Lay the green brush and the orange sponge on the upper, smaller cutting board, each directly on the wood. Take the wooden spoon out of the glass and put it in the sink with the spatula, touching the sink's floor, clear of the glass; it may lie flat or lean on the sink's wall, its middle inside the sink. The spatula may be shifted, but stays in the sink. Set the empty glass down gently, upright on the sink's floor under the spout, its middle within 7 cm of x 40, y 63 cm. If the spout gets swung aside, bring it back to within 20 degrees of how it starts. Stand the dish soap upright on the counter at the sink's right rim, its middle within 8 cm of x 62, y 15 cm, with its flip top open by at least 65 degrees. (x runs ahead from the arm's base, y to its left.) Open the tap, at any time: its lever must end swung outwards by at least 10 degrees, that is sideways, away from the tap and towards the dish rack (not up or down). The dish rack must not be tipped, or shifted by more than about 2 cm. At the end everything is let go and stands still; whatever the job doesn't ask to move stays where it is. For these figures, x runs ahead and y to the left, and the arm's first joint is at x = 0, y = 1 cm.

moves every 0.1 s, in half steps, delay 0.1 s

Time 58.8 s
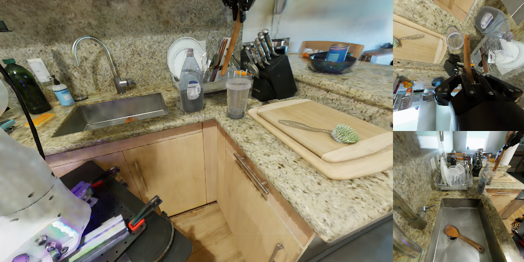C533 R532498411523582552428478566025e417437314

R390500516482476500490
R392504516482474500490
R395506518482474500490
R397510521482474500490
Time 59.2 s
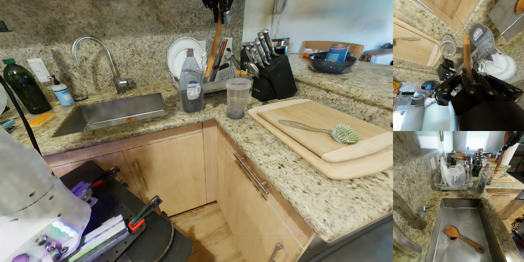C533 R517499415516587547420484558025e412437312

R401512525482476500490
R402516527484478500490
R406518530486482502490
R408522532488484503490
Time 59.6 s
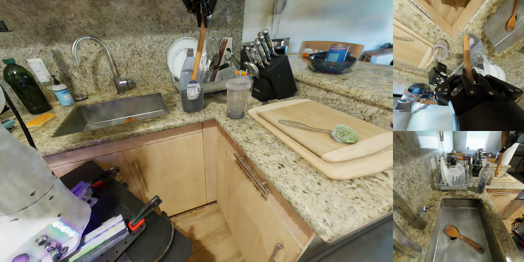C533 R504502420510591541414488549025e409436312

R410524534488486503490
R412526534490486503490
R415530539490486503490
R419532539490486503490
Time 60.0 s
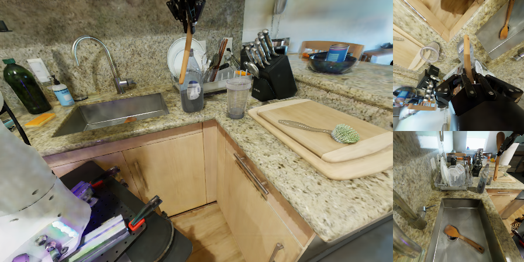C533 R491506427506593536411489543025e408436313

R421536541490486503490
R424538546490486503490
R426540548489486505490
R426540550489486505490
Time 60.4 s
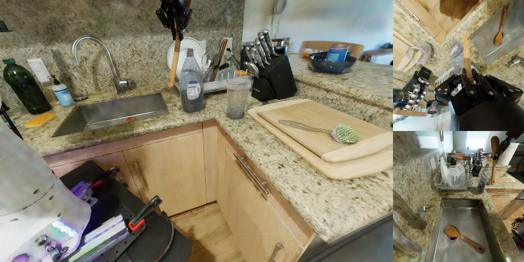C533 R479512433502595532408489537025e408437315

R428538550489486505490
R428536552489486505490
R429534554489486505490
R431534557489484505490
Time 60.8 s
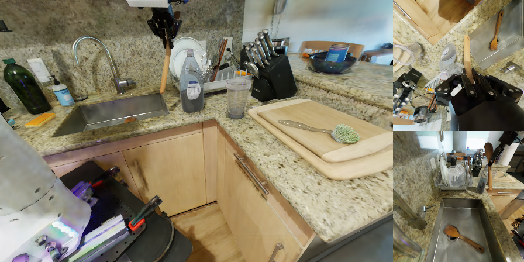C533 R468519439498596527406489531025e410437319

R431536557487484505490
R433538557487484505490
R433540557487484507490
R431540557489484507490
